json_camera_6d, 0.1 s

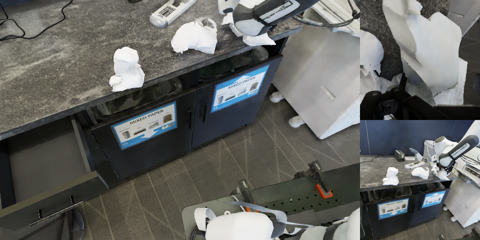R 280 -338 910, 45 14 88, 64 63 -43, 88. Camera 685, 0 -52 -85
{"arm": {"position": [0.280, -0.338, 0.910], "rotation": [0.619, -0.760, -0.196, 0.640, 0.633, -0.435], "gripper": 0.088}}

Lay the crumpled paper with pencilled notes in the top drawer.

{"arm": {"position": [0.285, -0.348, 0.933], "rotation": [0.600, -0.773, -0.205, 0.667, 0.625, -0.406], "gripper": 0.088}}
